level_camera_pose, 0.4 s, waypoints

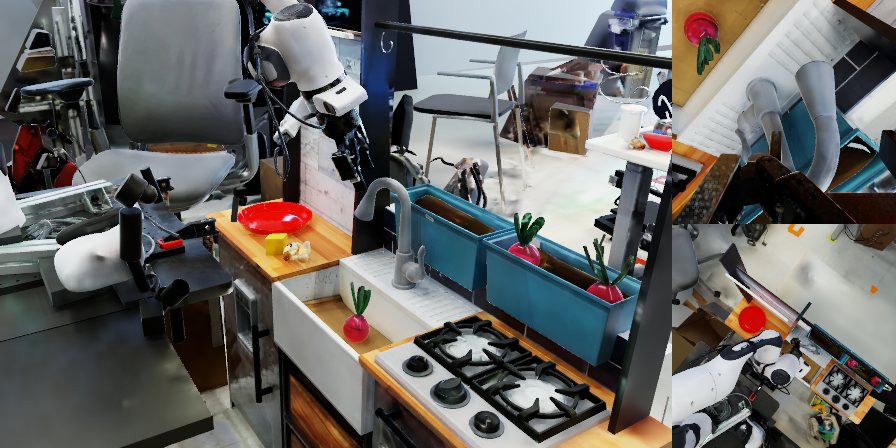R 55 416 1193, 38 91 16, 21 -25 94, 72. Camera 735, 0 39 92, 100 0 0
R514604548538591516521475594072

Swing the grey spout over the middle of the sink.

R519611551537591518523472593040
